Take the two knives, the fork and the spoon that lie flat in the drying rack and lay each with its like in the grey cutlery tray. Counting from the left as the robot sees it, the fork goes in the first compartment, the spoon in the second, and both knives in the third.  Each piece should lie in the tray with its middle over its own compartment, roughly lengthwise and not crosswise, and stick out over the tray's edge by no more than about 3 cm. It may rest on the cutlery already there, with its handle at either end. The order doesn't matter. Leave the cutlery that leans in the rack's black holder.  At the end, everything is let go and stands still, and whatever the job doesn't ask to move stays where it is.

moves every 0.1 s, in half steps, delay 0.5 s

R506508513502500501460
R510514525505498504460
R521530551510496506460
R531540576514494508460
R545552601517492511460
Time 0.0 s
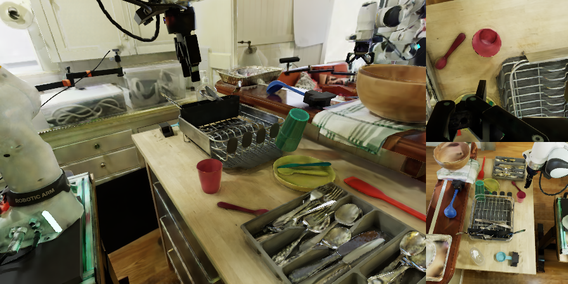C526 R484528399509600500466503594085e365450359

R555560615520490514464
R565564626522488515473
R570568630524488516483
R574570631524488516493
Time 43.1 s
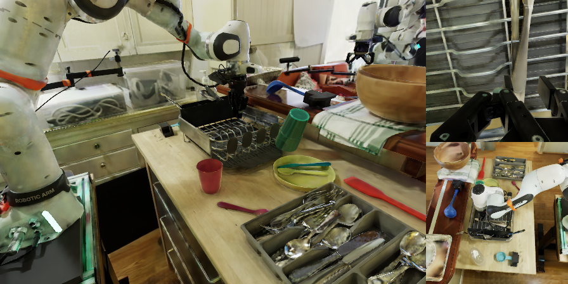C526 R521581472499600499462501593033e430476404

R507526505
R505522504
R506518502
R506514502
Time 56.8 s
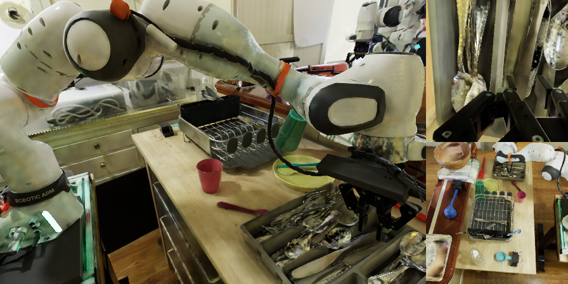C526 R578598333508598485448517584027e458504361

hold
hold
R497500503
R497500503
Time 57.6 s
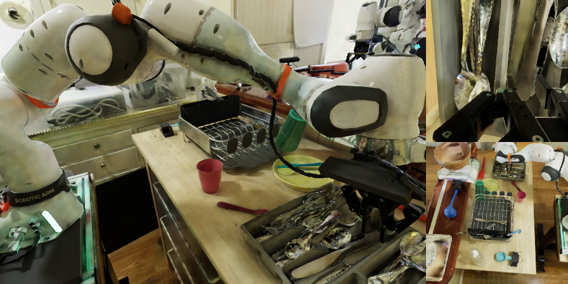C526 R580598332509598484449518584027e459506361

R497498503
R496484505
R495468507
R492440516
R484416524
R469404548502502501494
R452400569501502503495
R429418597
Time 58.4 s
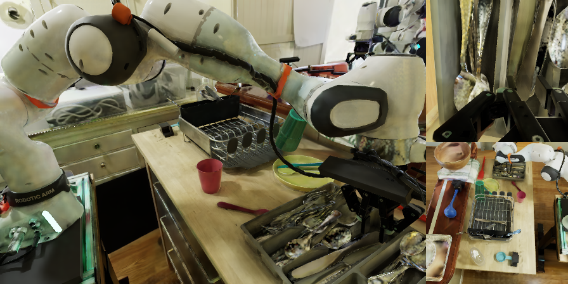C526 R580598332509598485449518584027e459505361

R411434616502502505500
R396448625502502507500
R390454625502502505500
R390456621502502505500
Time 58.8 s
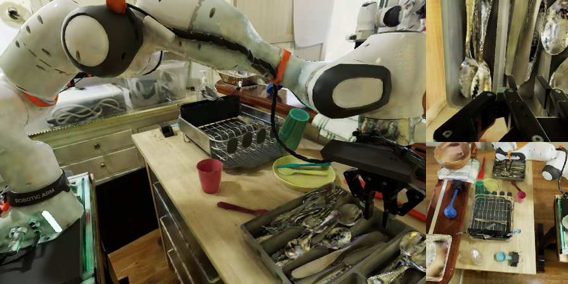C526 R580588336510598485450518584023e457501362

R390456619
R393454618502500501500
R395454618502500501500
R397456619502500501500
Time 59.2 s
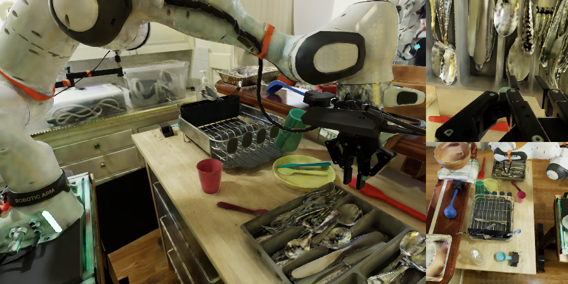C526 R574578354508599488450515586021e451489369

R397456617502502501500
R397458617
R396458615502502501500
R396462615
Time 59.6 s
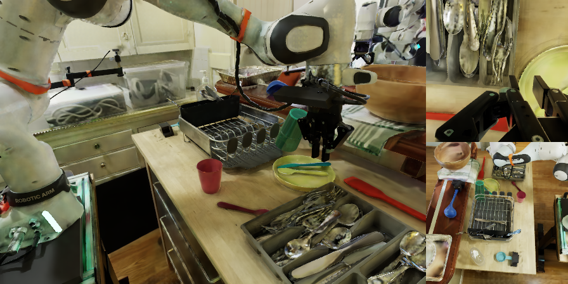C526 R563572373505599490451512586021e443478375

R396466615501500503500
R397476613501500503500
R399484613501500503500
R401496612501502503500
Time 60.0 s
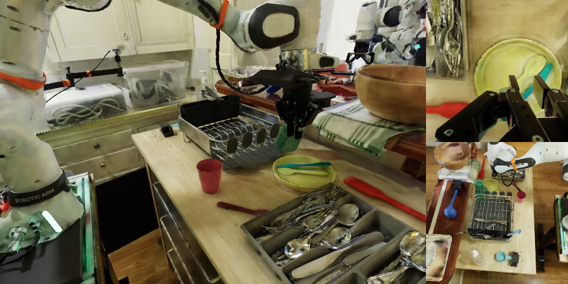C526 R552566393505600492452509587021e435470380

R401502612501502503500
R403512613501502503500
R405518614501502503500
R410524613504502501500
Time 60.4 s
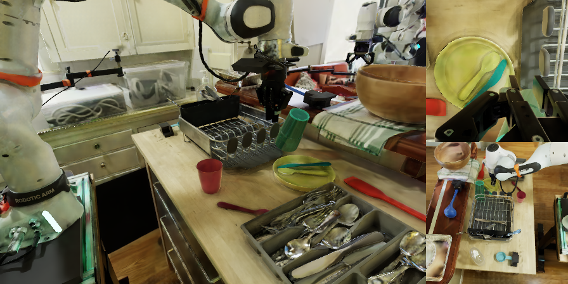C526 R541561414503600495453506588021e428465383

R411530614
R419538610504502500500
R424548608
R438558590
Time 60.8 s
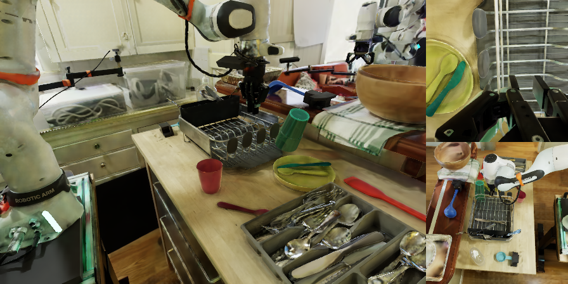C526 R529562433501600496454504589021e423463387

R450564575
R465560551
R477550532
R488532515
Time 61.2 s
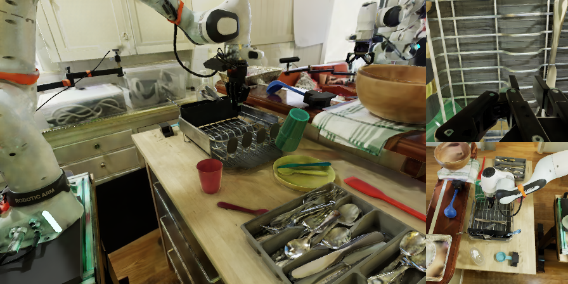C526 R517566452499600497454502589021e421463391

R494518504
R496508499
R496504499
R494504498
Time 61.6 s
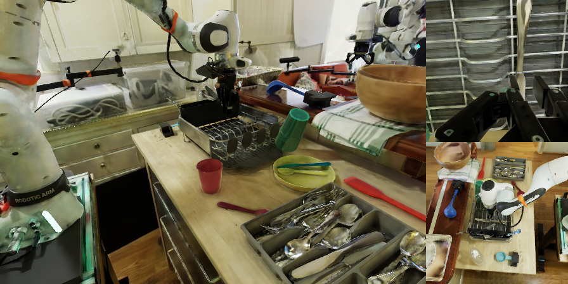C526 R509573464498600498455501589021e421465396

R493502495
R493498495
R493494495
R495492496
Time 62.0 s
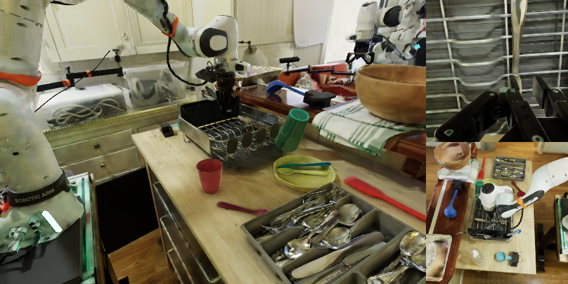C526 R509576466499600498455501589021e422466397

R497494497
hold
hold
hold
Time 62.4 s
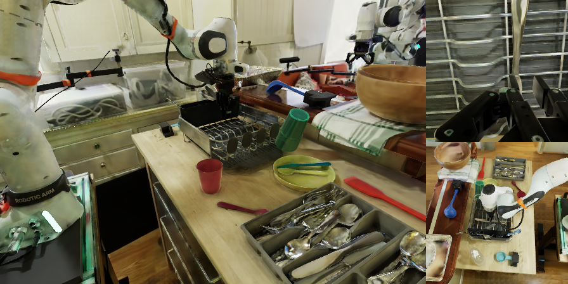C526 R508577465500600499455501589021e422466397

hold
hold
R504502501
R504502501
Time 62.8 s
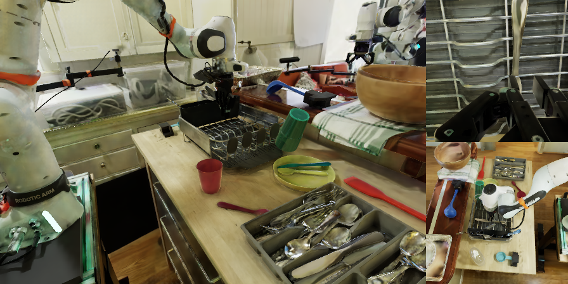C526 R508576465500600499455501589021e421465396

R504502501
R504502501
R504502501
R504518501
R504534501
R504560501
R504580500
R504578500
R504566500
R506548500
R506532500
R505524498
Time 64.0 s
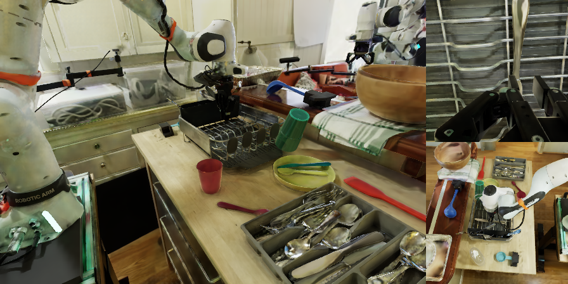C526 R508580465500600499455501589021e422466397

R505520498
R505516498
R505512498
R503508497
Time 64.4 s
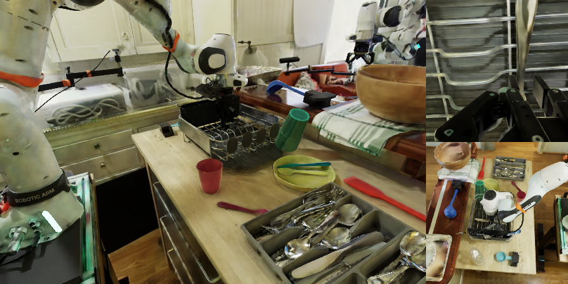C526 R508590465500600498455501589021e425469399

R503504497
R503504497
R503502497
R503502497502500501479
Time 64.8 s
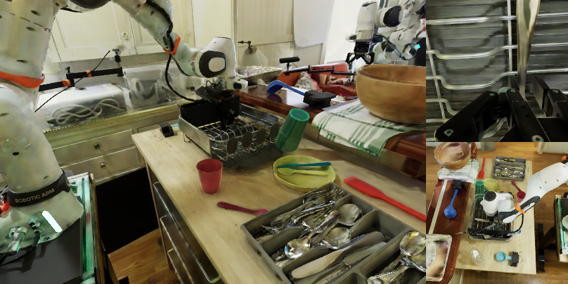C526 R508592465500600499455501589021e426470400

R503502497502500501479
R501500498502500501482
R500500500502500501488
R497500501502500501488
R497500501502500501488
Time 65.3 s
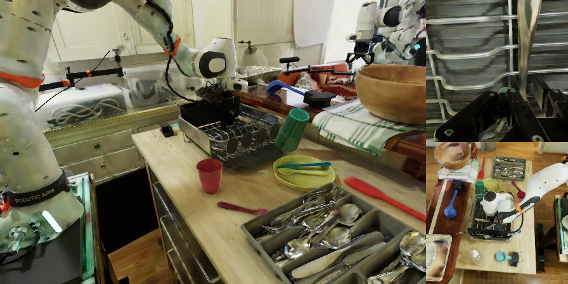C526 R508593465500600499455501589019e426470400

R499484497
R501468496
R504444489
R509420482
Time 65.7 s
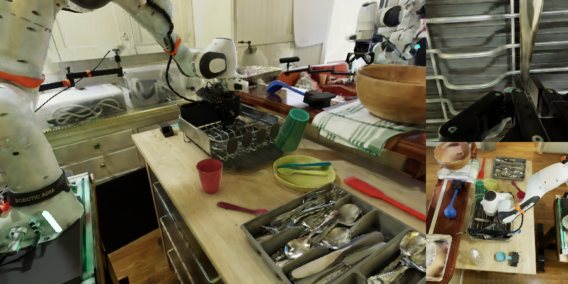C526 R508593465500600499455501589012e426470399

R515392467
R517372455
R521358440
R525354428
R529368408500496504490
R533386393500496504490
R533416375500496506490
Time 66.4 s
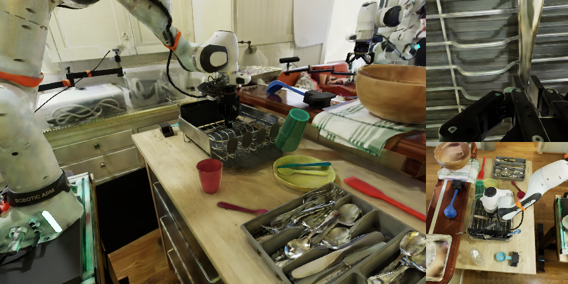C526 R512585462502600500456501590012e424468397

R532438367500496506490
R531460362500496506490
R529472363500494504490
R525482362502494505490
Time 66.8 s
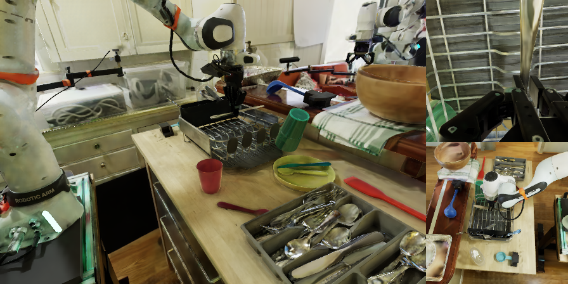C526 R519565449503600499456502590012e420462389

R522488363502494505490
R522494363502494505490
R524498366502496505490
R527504369503496503490
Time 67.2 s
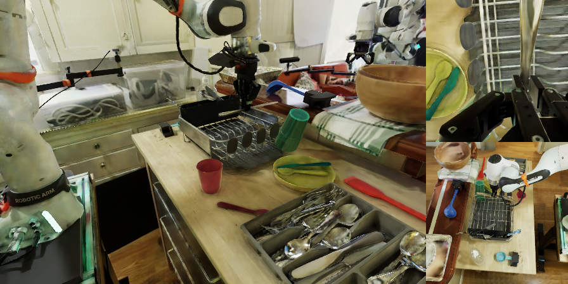C526 R527559427503600498456503590012e419460383

R530510370503496503490
R536518372503494503490
R542524373504494501490
R550526374504494501490
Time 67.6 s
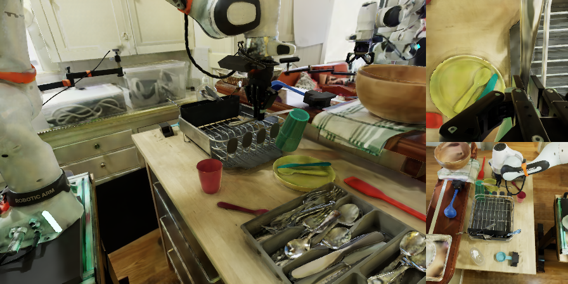C526 R533560404502600498456503590012e420459378

R559526375
R563526374
R566526373
R568526374
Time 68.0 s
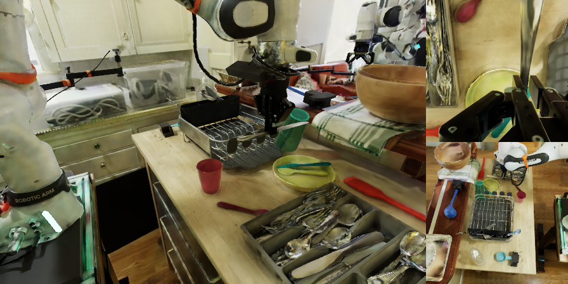C526 R536562385500600498455502590012e422460374

R568526372
R569532376
R568538378
R562548393502494501490
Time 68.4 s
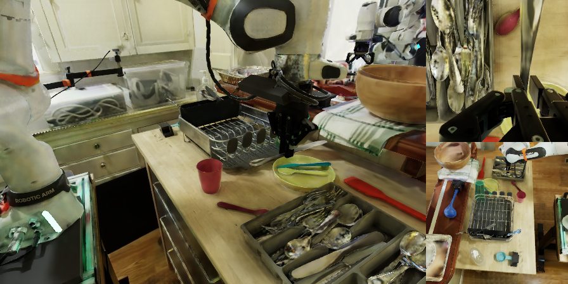C526 R542568361499600498455501589012e429464369

R557556406502494501490
R549560427504494501490
R546562442504494501490
R540552462
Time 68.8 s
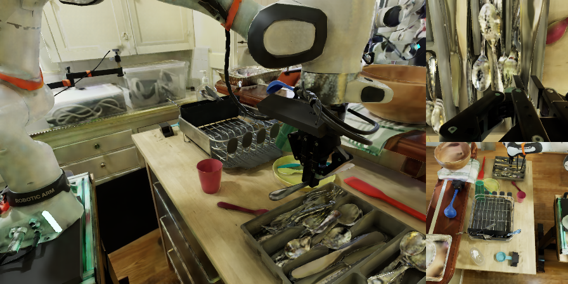C526 R548572342500600498455502589012e436470364

R537540476
R531520491
R527502502
R523492507
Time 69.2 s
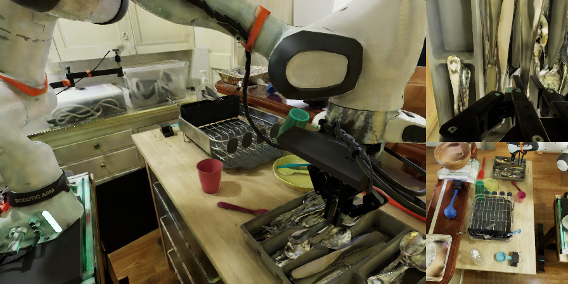C526 R553582326500600498455501589012e443478359

R521486508
R518488509
R515490510
R512492509
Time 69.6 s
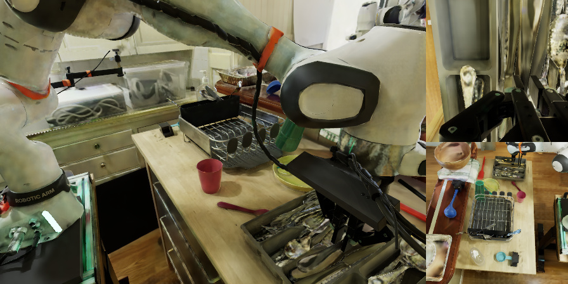C526 R555589321498600498454501589012e448485356

R506496507
R502500505
hold
hold
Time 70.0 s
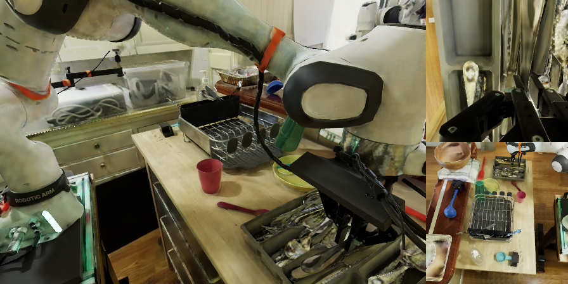C526 R557589321500600499454501589012e448485356

hold
hold
hold
hold
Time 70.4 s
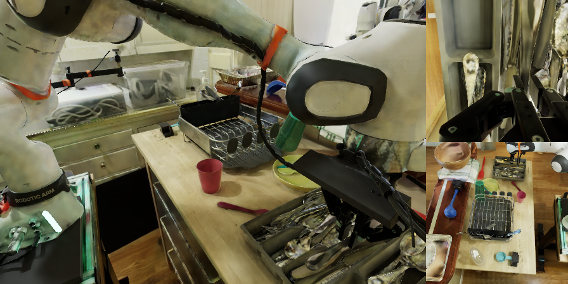C526 R558588322500600499452501588012e449486356

hold
hold
R498514499
R500528496
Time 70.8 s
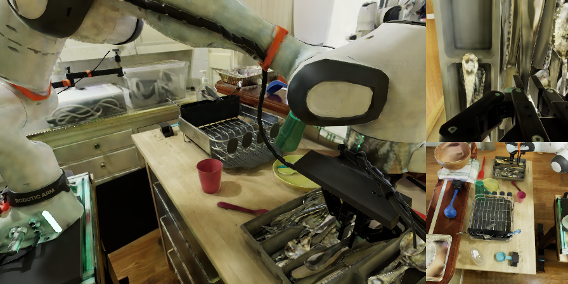C526 R558588322500600500452500588012e449487356

R500538496
R502544494
R506542496
R508536495
R510524495498500495490
R510514495498500495490
R511506498498500495514
R510504497498500495508
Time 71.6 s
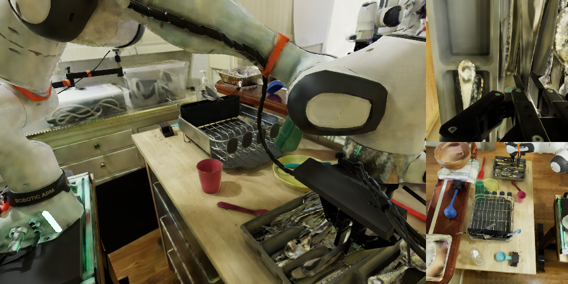C526 R557593321498600501453498588012e450488355

R510502497498500495508
R510504497498502495500
R507504498
R503506499
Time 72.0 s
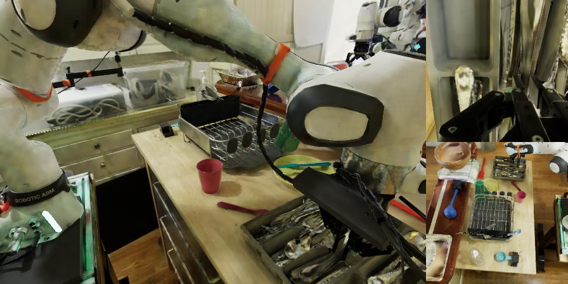C526 R557596321497600500453498588012e451490355

R500506500
R497506501
R496504500
R496500500
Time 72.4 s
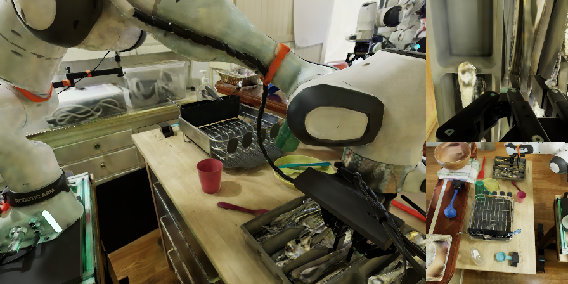C526 R558596321499600500453500588020e451490355

R497498501
R497498501
R497496501
R497496501
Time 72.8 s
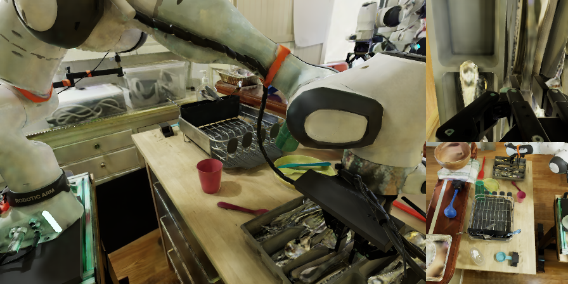C526 R559597321500600500453500588020e451490355

R497496501
R497480501
R497466501
R495436502
R492414503
R480390507499498502540
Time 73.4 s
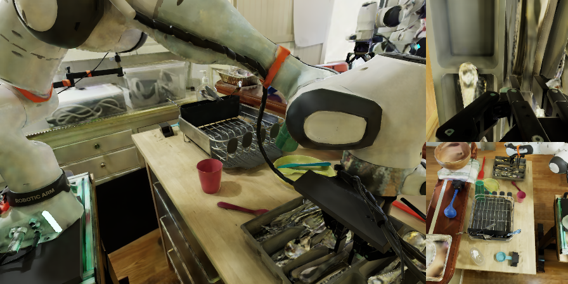C526 R558597321500600500453500588020e451490355

R470376510500498504540
R456364513500498506540
R443360515498498506540
R439372513497500507540
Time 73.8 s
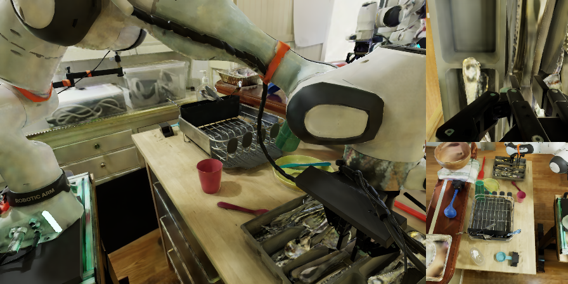C526 R559593321502600500454501589020e450488355

R440386511495500507534
R448416508495500507525
R454440504495500507516
R464468499495500509507
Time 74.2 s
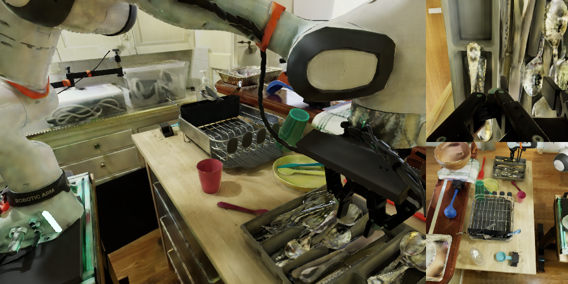C526 R558574323503600501453500588051e445480356

R470486495495498509500
R477496493495498509500
R479500492495498507500
R482498491495500507500
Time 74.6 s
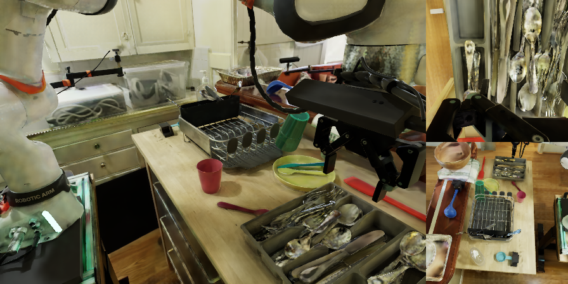C526 R554559325504600501453500588082e439473358

R482494491495500507500
R486494492496500505500
R491492496
R496494499
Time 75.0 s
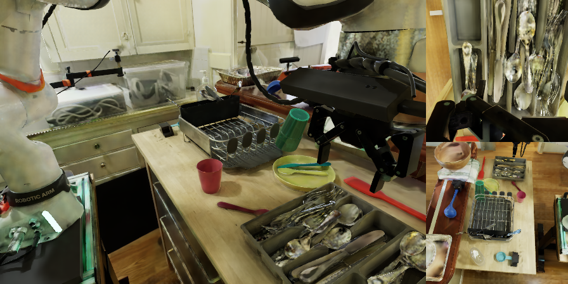C526 R552557326503600501453500588085e437471358

hold
hold
hold
hold
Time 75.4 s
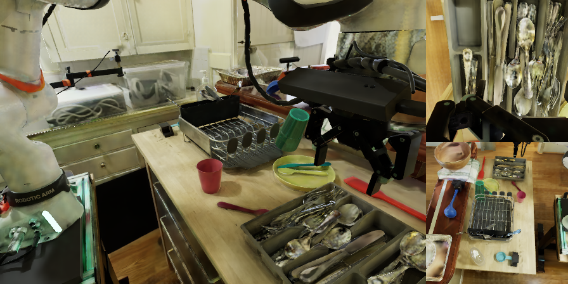C526 R550557325500600500453501588085e437471358

hold
hold
hold
hold
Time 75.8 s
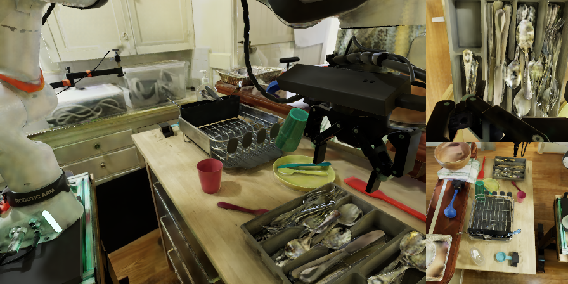C526 R550556325500600499453501588085e436471359

hold
hold
hold
hold
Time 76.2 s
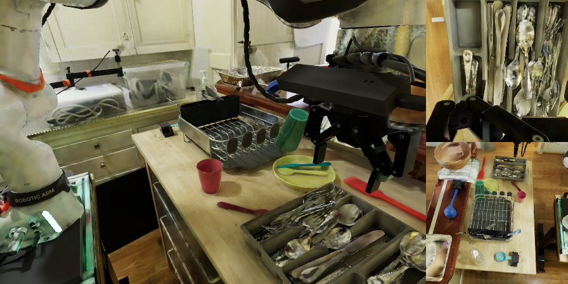C526 R550556325500600499453501588085e436471359

hold
hold
hold
hold
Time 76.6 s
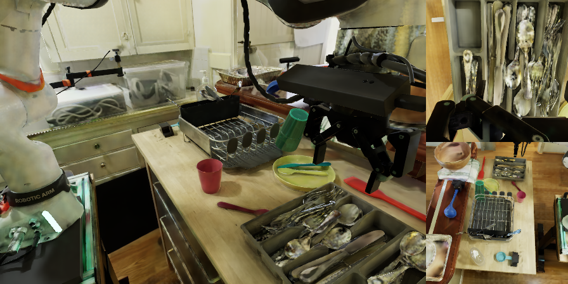C526 R550556325500600499453501588085e436471359

done
